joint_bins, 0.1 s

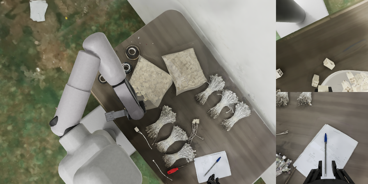R joints -23 36 42 -106 4 54 54, 372 -488 104, 64 10 -76, 14 -99 -1, 21. L joints -100 31 129 -123 30 -13 -54, 272 78 50, 13 -6 -99, 39 92 0, 23. Camera 170 170 1222, 14 -2 -99, 78 -61 12

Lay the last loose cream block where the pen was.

128 128 128 128 128 128 128 79 134 131 126 124 142 118 128 0
